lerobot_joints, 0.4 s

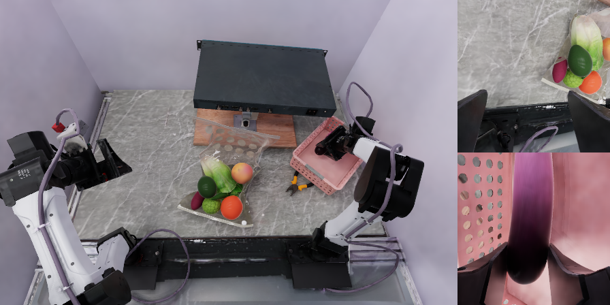R joints -23 99 55 -12 -15 30, 381 -398 56, 62 3 -79, -57 -67 -48, 41. L joints 30 52 70 -78 33 6, 175 304 260, 64 -27 -72, 11 -90 43, 88. Camera -122 9 855, 52 -3 -86, -2 -100 2
{"right_j1.pos": -22.6, "right_j2.pos": 98.7, "right_j3.pos": 55.2, "right_j4.pos": -11.7, "right_j5.pos": -15.2, "right_j6.pos": 29.6, "right_grip.pos": 46, "left_j1.pos": 30.4, "left_j2.pos": 52.0, "left_j3.pos": 70.0, "left_j4.pos": -78.4, "left_j5.pos": 33.5, "left_j6.pos": 5.8, "left_grip.pos": 99}

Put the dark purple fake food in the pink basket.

{"right_j1.pos": -22.0, "right_j2.pos": 101.3, "right_j3.pos": 53.8, "right_j4.pos": -5.2, "right_j5.pos": -16.0, "right_j6.pos": 30.2, "right_grip.pos": 62, "left_j1.pos": 30.4, "left_j2.pos": 52.0, "left_j3.pos": 70.0, "left_j4.pos": -78.4, "left_j5.pos": 33.5, "left_j6.pos": 5.8, "left_grip.pos": 100}
